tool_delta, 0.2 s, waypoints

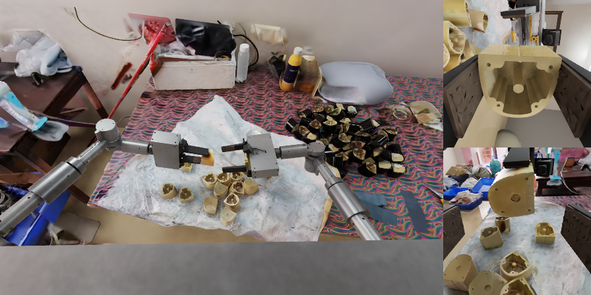R 17 599 385, -99 14 -4, -3 7 100, 78. L -57 590 390, 99 14 -7, 14 -99 0, 46. Base. Camera 758, 0 81 59, 100 0 0

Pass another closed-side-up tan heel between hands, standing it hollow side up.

R493500479502478511500 L498488481531493501454
